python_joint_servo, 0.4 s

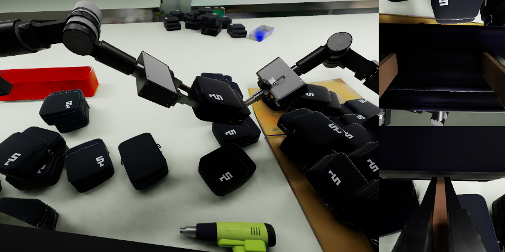R joints -9 68 20 -63 121 80 -72, 617 -128 216, -21 74 -64, 94 33 7, 0. L joints -15 68 -2 -99 84 -45 -11, 546 48 286, 28 -72 -63, 93 36 0, 61. Torso joints 474. Base. Head 6 47. Camera 132 8 612, 68 8 -73, 11 -99 0
right.servo_j([-0.165, 1.195, 0.350, -1.106, 2.104, 1.392, -1.263])
right.gripper.move(0.000)
left.servo_j([-0.257, 1.182, -0.028, -1.719, 1.475, -0.780, -0.199])
left.gripper.move(0.061)
torso.move(0.474)
base.move(0.000, 0.000, 0.000)
head.move(0.105, 0.820)

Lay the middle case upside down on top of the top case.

right.servo_j([-0.175, 1.160, 0.359, -1.171, 2.113, 1.316, -1.185])
left.servo_j([-0.196, 1.159, -0.089, -1.641, 1.351, -0.779, 0.037])
base.move(0.000, 0.000, 0.012)
